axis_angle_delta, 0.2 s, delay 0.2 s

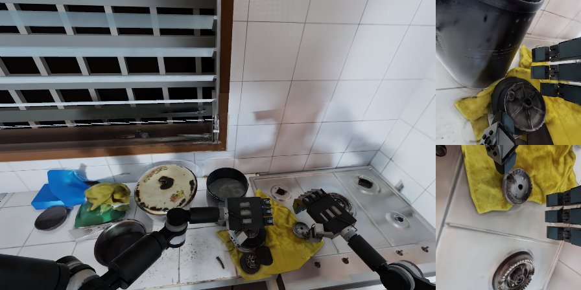R 502 -362 64, 6 -9 -99, -97 24 -8, 89, tips -112 -50 140, -141 -151 138, -115 -171 137, -90 -190 129. L 479 -114 90, 40 19 -90, 68 -71 16, 59, tips -108 56 138, -130 139 135, -93 143 136, -69 161 129. Base. Camera 39 2 823, 79 0 -61, 1 -100 1

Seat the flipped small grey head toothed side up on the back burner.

right position: 0.0 0.0 0.0; rotation: 0.41 -0.78 -0.47 0.1; gripper: 8.8; thumb: 0.0 0.0 0.0; index: 0.1 0.1 0.0; middle: 0.1 0.1 0.0; ring: 0.0 0.1 0.0
left position: -1.4 -0.9 1.8; rotation: -0.56 0.70 0.45 13.6; gripper: 5.7; thumb: 0.0 0.0 0.0; index: 0.0 0.0 0.0; middle: 0.0 0.1 0.0; ring: 0.0 0.0 0.0
base: 0.0 0.0 0.0
